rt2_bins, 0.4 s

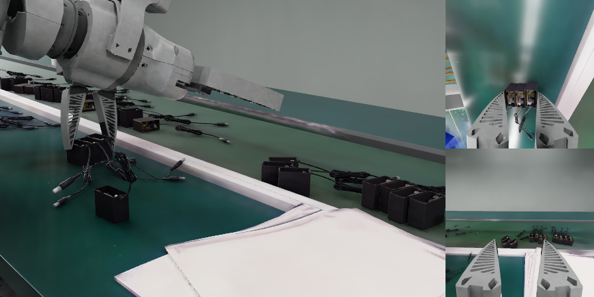R 342 -248 184, 93 3 -36, 3 -100 0, 119. L 336 173 33, -20 -29 -93, 96 10 -24, 81. Camera -120 -776 303, 61 74 -26, 77 -64 0

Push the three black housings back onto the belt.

0 128 128 128 128 128 128 3 128 128 138 127 128 128 114
